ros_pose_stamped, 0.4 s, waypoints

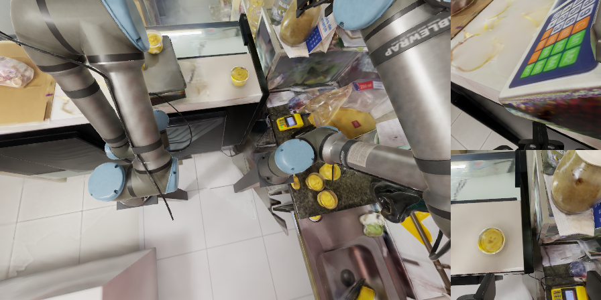R 377 -365 420, 48 -1 -88, 0 -100 0, 87. L 349 333 14, 52 59 -62, 49 -80 -35, 0. Camera -113 -3 746, 29 -12 -95, -15 -99 7
right_pose: {position: {x: 0.3773, y: -0.3646, z: 0.4199}, orientation: {x: 0.969, y: 0.000, z: 0.245, w: 0.003}}
right_gripper: {position: 0.0874}
left_pose: {position: {x: 0.3488, y: 0.3328, z: 0.0138}, orientation: {x: -0.884, y: -0.171, z: -0.345, w: 0.267}}
left_gripper: {position: 0.0000}

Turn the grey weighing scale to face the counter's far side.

right_gripper: {position: 0.0875}
left_pose: {position: {x: 0.3503, y: 0.3355, z: 0.0147}, orientation: {x: -0.883, y: -0.171, z: -0.347, w: 0.266}}
